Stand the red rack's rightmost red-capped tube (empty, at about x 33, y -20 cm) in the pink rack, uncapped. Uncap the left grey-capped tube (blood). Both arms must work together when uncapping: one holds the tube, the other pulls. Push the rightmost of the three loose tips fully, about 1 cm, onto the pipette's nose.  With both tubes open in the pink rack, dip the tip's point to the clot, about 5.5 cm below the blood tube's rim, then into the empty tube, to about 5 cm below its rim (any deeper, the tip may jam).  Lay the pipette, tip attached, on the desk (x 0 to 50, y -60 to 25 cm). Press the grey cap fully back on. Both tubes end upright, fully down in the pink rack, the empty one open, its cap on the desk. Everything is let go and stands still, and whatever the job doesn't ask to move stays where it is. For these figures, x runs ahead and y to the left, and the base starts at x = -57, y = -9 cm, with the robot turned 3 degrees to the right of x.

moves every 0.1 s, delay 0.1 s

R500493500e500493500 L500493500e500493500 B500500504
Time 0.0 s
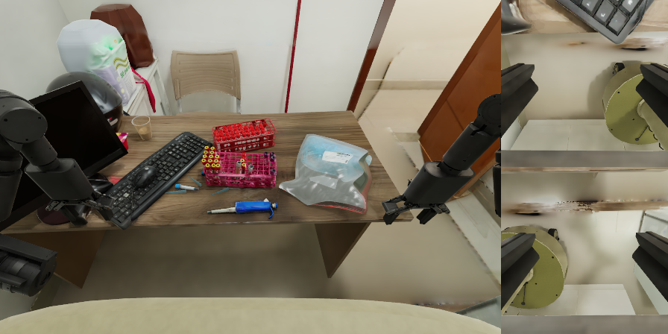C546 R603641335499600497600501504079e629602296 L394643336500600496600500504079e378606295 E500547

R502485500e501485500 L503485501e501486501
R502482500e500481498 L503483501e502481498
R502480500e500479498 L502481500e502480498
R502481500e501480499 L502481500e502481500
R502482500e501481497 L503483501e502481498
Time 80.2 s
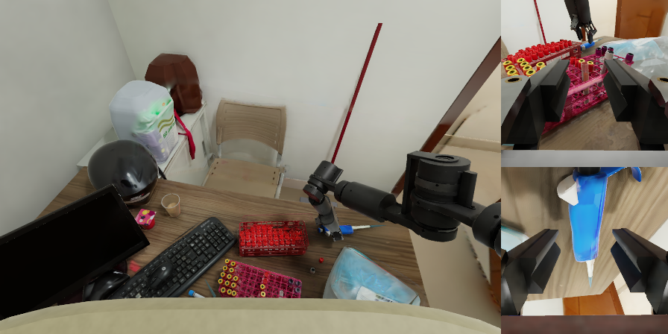C547 R582701363546587517499482598047e585589306 L487686283570515570570503429030e397621185 E500547

R474484463498517514494 L521519510499482497500e561503507
R465490454498520519494e544492507 L518511515499491497500e530509512
R462492452499520520491 L512507515500496499500
R464492452498521519500 L508502513
R467494457498519517494 L504501507e493508506
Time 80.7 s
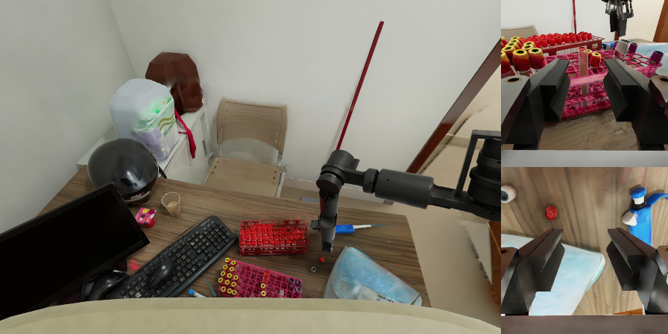C547 R566694341518598503539490591037e608584311 L499690292557512582582500443030e424621188 E500547

R471495462499517516500 L501501502e487507503
R481505473499510511495
R489515484499505506500e509517491
R495522492499503502500e500520492
R500527496 Le490505502
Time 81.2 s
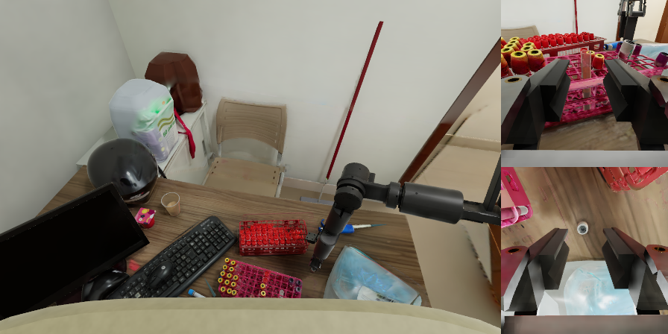C547 R556698329501600500556499583031e619588307 L499691293556513582583500443030e422623190 E500547

R501522498 Le488506502
R500514498
R500507498
R500503498
R500502499
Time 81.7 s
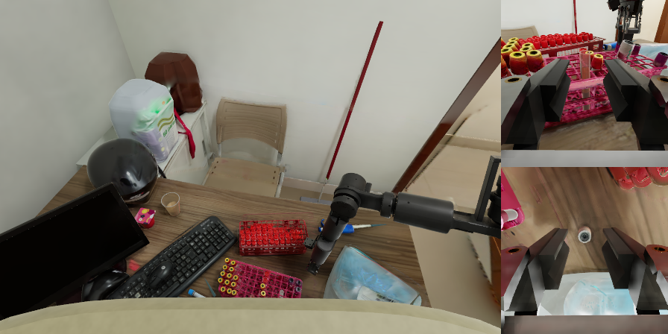C547 R556704329500600500556500583031e617592305 L499691293556513582582500443030e420624190 E500547

hold
hold
hold
hold
hold
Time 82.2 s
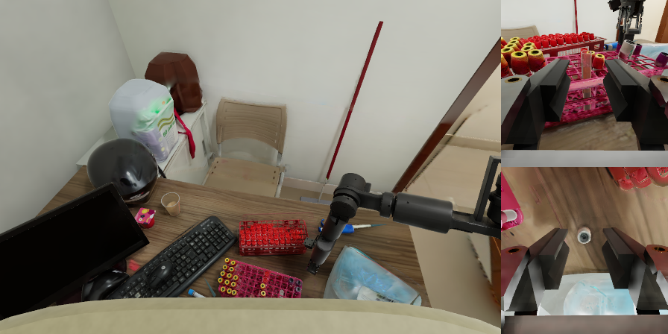C547 R556704329501600500557500582031e617593305 L499691293556513582583500443030e420624191 E500547

R502506498500500500495 L504500505
R503512496500500500495 L509500510
R502516497 L510502513
R501517499 L510503515e500510515
R501513500 L509503514e497511516
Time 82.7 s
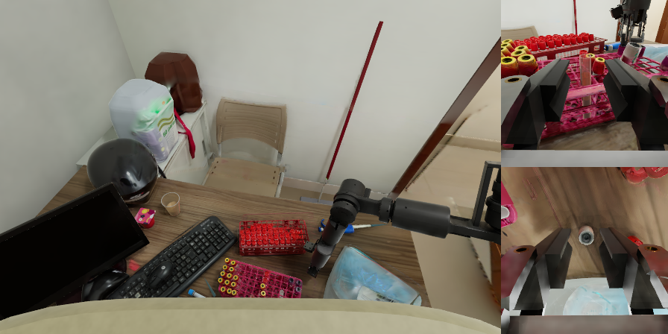C547 R557710328500600500557500582026e617595304 L503691299556512582583501444030e422626194 E500547

R500509500 L509503513
R500505500 L506505509
R500502500 L503505505
L502505503
L502506503e493508511
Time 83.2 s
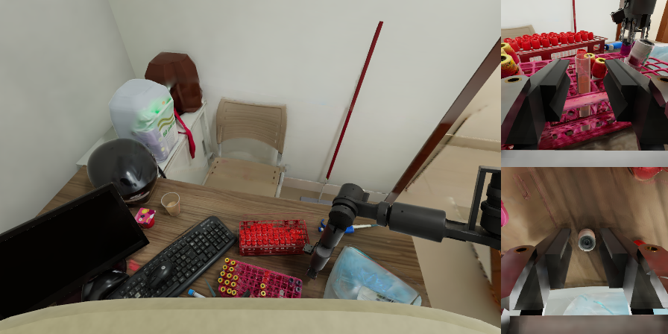C547 R557713328500600500557500582026e616597303 L506694302557513581582500443030e422629199 E500547

L501503502e492507509
hold
R500500500500500500474 L500501500500500500470
R500500500500500500474 L500500500500500500470
R500501500500500500486 L500500500500500500481
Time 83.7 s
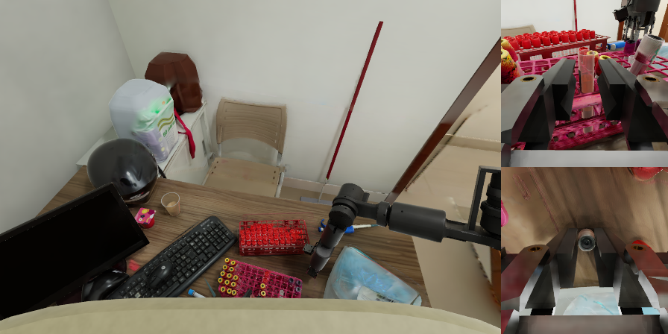C547 R557713328500600500557500582008e616597303 L506695303556512582582501443011e420631202 E500547

R500501500500500500493 L500501500500500500490
R500500500500500500493 L500500500500500500490
R499500500500500500493 L500500500500500500490
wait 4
R500494500
R500488500
R500474500 L500500500
R501461500 L500499501
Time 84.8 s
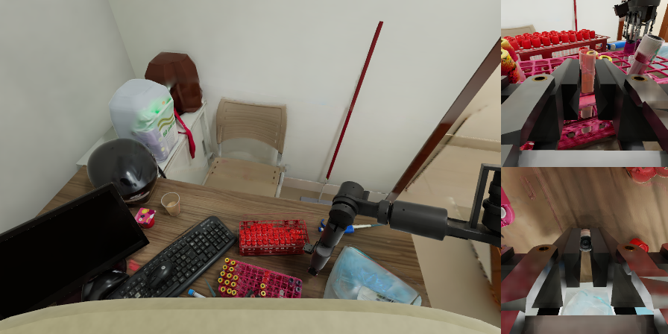C547 R557709327501600500556500583008e617595304 L506695303556512582582501443011e420631202 E500547

R497453499501500501493 L501496501e492503502
R493450496 L501495501e491503501
R482458489501500502493 L500497501
R472467483502500504493e495497503 L500498501
R461478475503500505493e487507501
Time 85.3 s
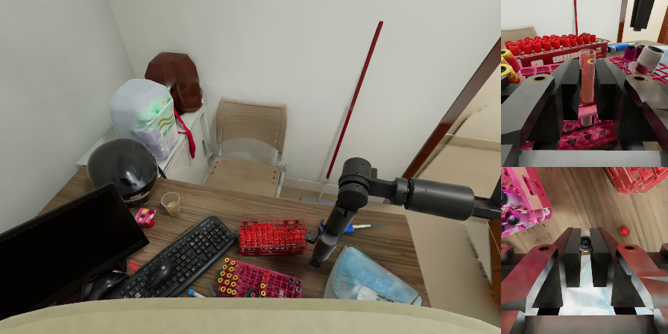C547 R549684323497600501557500582008e618585308 L506693304556512582583500444011e418631202 E500547

R454487469504500505493
R450490466504499506493 Le493504505
R449490467504498506493 Le492505506
R452491468504499506493
R455492470504499506493e467517495
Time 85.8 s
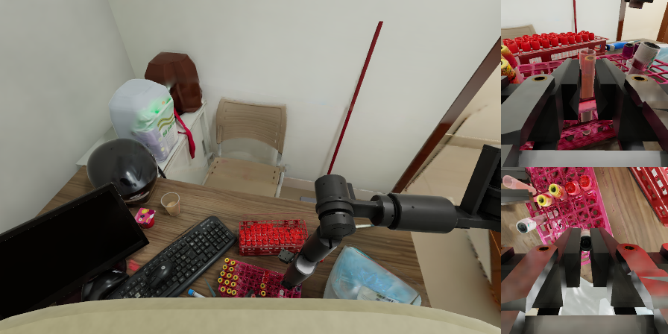C547 R523677306486599509558501582008e606590309 L506693303556513582582500443011e416632202 E500547

R464494476503499504493e471516494
R471497482502500503493
R480506492
R488513499 Le493504506
R493512502 Le492504506
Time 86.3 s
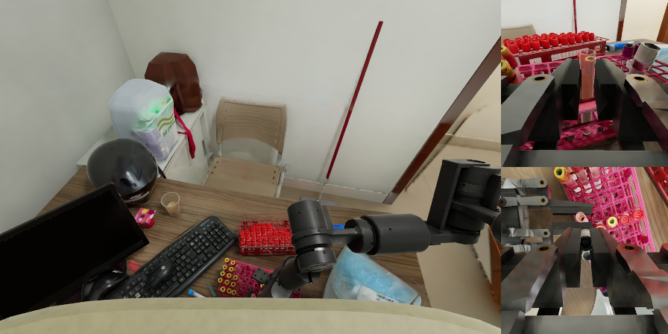C547 R510678299481597512557501582008e594595307 L506693303556513582582500443011e416632203 E500547

R495510502
R498506501
hold
hold
hold
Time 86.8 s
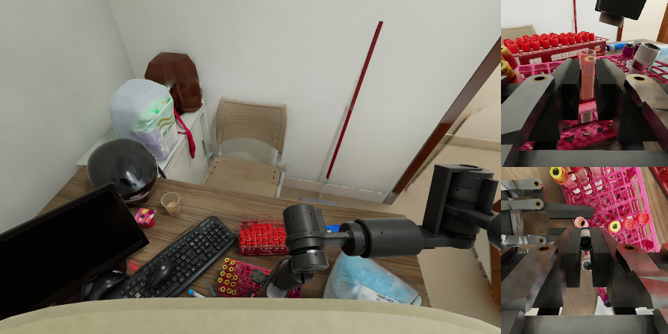C547 R509681300481597512557501582008e593597306 L506693303556513582582500443011e414633204 E500547

hold
hold
hold
R499501497
R498501495
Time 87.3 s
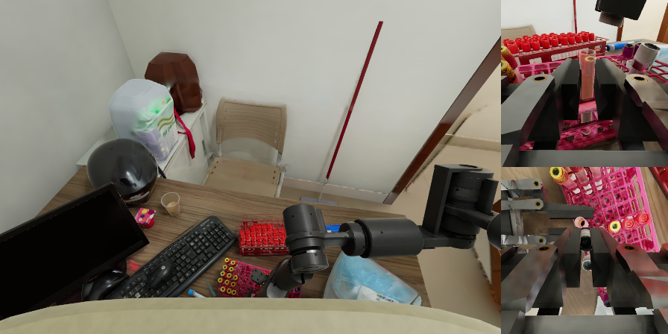C547 R509681299481597512557500582008e593597305 L506693303556513582582500443011e414633204 E500547

R498503497
R497505500
R499503501
hold
hold
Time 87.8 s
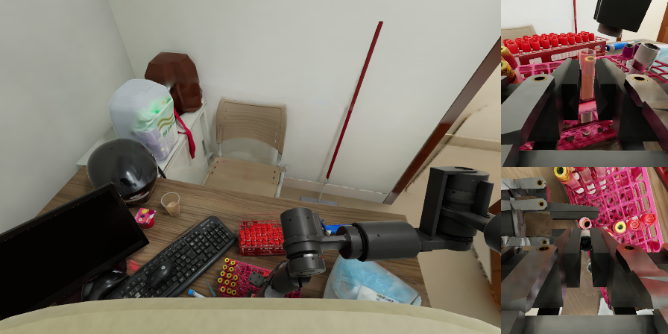C547 R508682299481597512557501582008e592598305 L506693303556513582582500443011e414633204 E500547

hold
R497503501
R494506503
R494507503
R496507503
R497504502
R497502502
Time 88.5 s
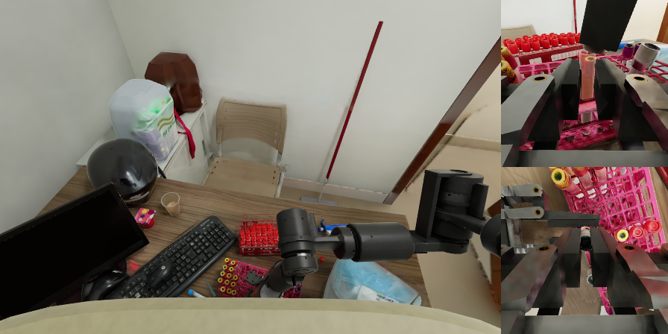C547 R505685300482598512557501582008e590598304 L506693303556513582582500443011e414633204 E500547

R496502502
R496501502
R498501501498500497493
R499501501496500494493
R499501500494500491493
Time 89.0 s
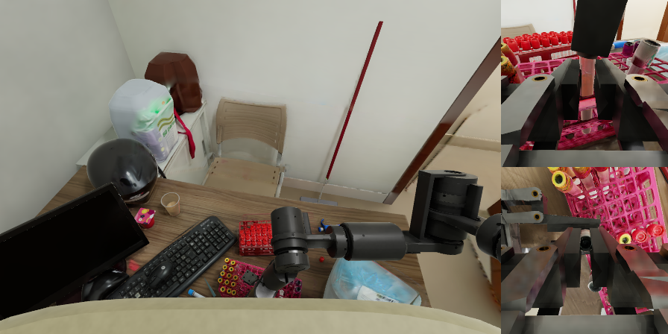C547 R504687300486599509557501582008e586598303 L506694303556513582582500443011e414633204 E500547

R499501500492500489493e470499494
R498500499494499492493e476501493
R500501499496500494493
R499500499498500497493
hold
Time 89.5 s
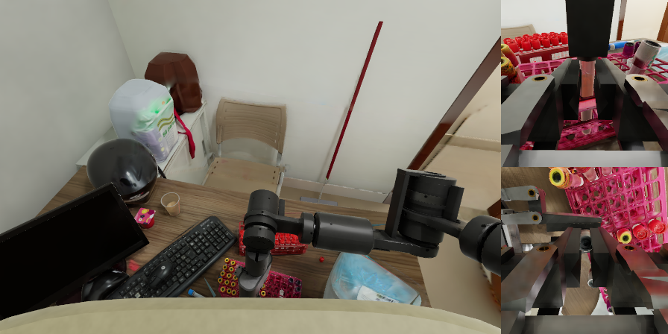C547 R504687301499600500556501583008e575597302 L506694303556513582582500443011e414633204 E500547

hold
hold
R500503500 L500502500
R500505500 L500505500
R500504500 L500504500500500500518
R500502500 L500502500500500500518
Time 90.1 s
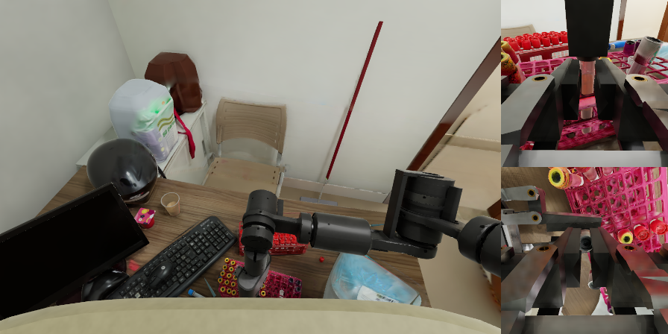C547 R504688301499600500556501583008e575597301 L506694303556513582582501443012e413633205 E500547

L500501500500500500516
L500501500500500500505e494503505
Re501506497 L495498493e489501499
Re501507496 L490495486
R501502500 L485493476
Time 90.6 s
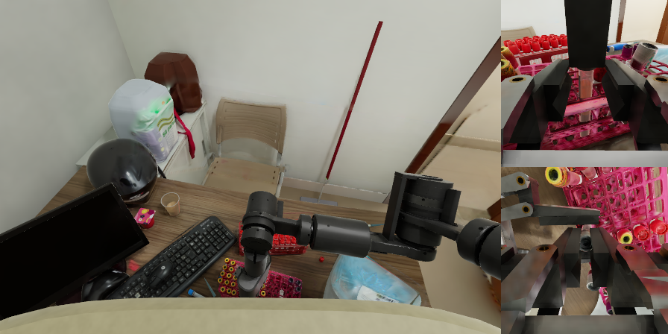C547 R504688301500600500556500583008e575598300 L505693302556512582582500443028e411633204 E500547

R500503500 L481491470
R500504500 L482491472
R500505500 L486493477
R500506500 L492497486
R500505500 L496499493
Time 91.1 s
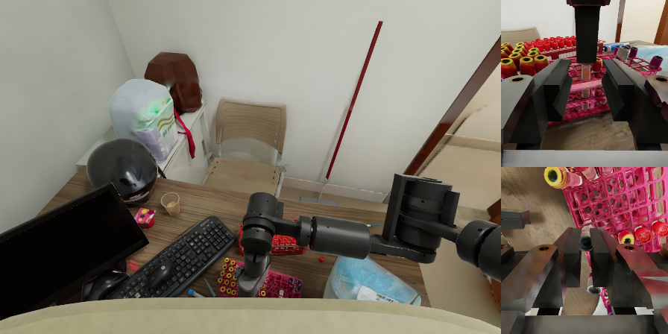C547 R504690301500600500556500583008e575599300 L496689288556513582582500443028e403629194 E500547

R499502500 L498500497
Re500507496
Re501507496
hold
hold
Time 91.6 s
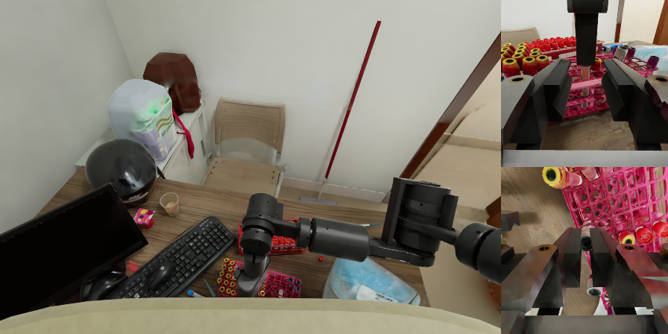C547 R503690301499600500556500583008e574600299 L496688288556512582582500443028e402628193 E500547

hold
hold
hold
R503501502498500502493
R505501503496500505493
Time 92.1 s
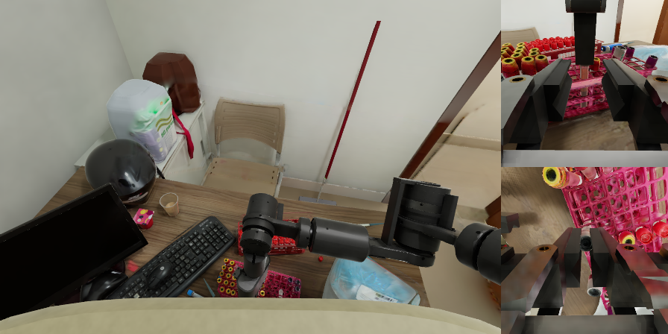C547 R503690301499600500556501583008e575601299 L496688288556512582582500443028e402628193 E500547

R506501504496501506493
R506501504496501505493
R504501503497500503516
R503501501499500501516
R502501501500500500515
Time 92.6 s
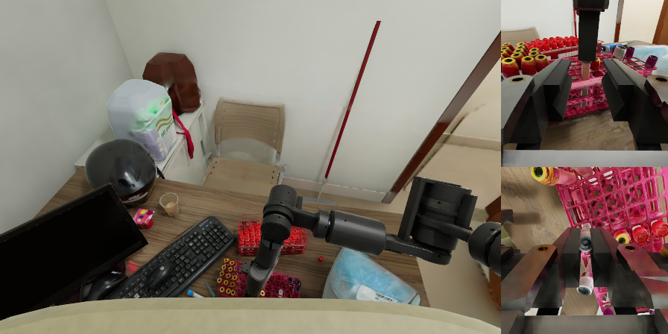C547 R506691302491599493555511583019e584602301 L496688288556512582582500443028e402628193 E500547

R500500501500500500505
R500493501
R501487501
R501478501500500500511
R501470501500500500511
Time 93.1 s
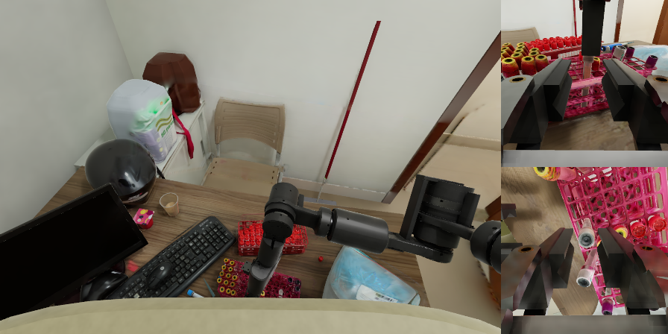C547 R506687302491599493555511583024e584601301 L496688288556512582582500443028e402628193 E500547

R500470501501500500518e498494503
R499471500501500500513e497496502
R499480501500500500512
R500487502500500500506
R500494501
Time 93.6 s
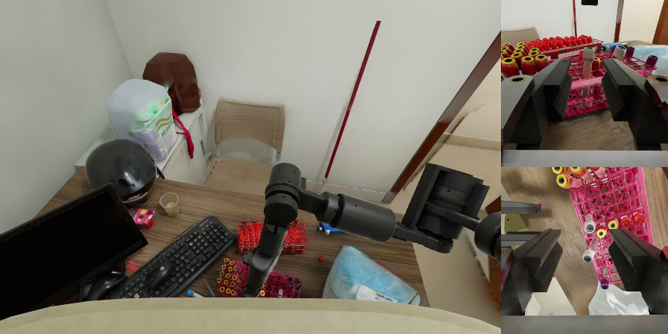C547 R507673302491599493555510583044e584597304 L496688288556512582582500443028e402628193 E500547

hold
hold
hold
hold
hold
hold
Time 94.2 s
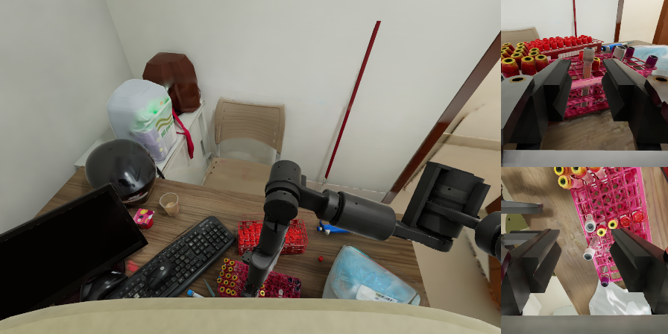C547 R506672302491599493555511583045e583597304 L496688288556512582582500443028e402628193 E500547

hold
hold
hold
hold
hold
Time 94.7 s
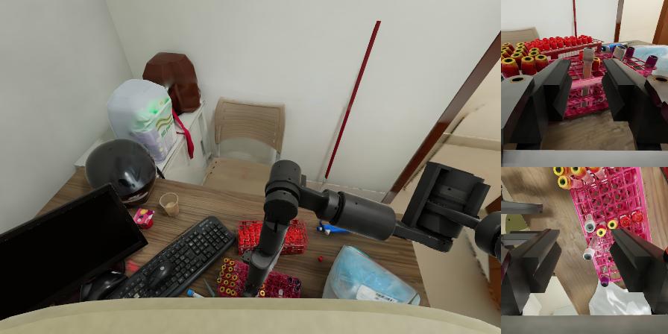C547 R506672302491599493555511583045e583597304 L496688288556512582582500443028e402628193 E500547

hold
hold
hold
hold
hold
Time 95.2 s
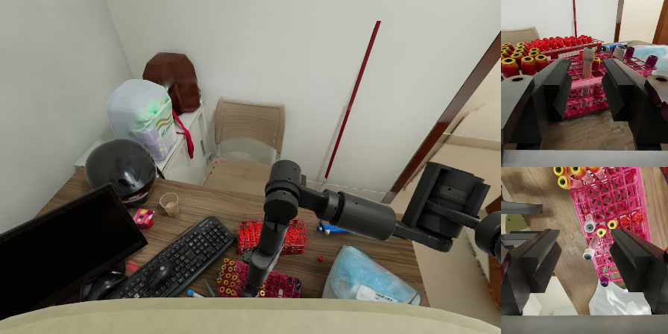C547 R506672302491599493555511583045e583597304 L496688288556512582582500443028e402628193 E500547

done
